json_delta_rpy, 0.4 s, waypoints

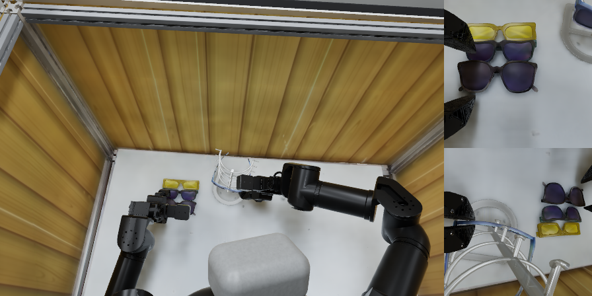R 460 -23 73, 22 46 -86, 97 -5 22, 6. L 410 254 39, 34 -13 -93, -93 8 -35, 64. Camera 41 60 1270, 45 -1 -89, 2 -100 1

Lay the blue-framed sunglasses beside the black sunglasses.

{"right": {"position": {"x": 1.1, "y": 0.7, "z": 2.0}, "rotation": {"roll": 0.2, "pitch": -0.3, "yaw": -0.2}, "grip": 0.00}, "left": {"position": {"x": -1.9, "y": 1.7, "z": -0.9}, "rotation": {"roll": 0.1, "pitch": 0.2, "yaw": 0.1}}}
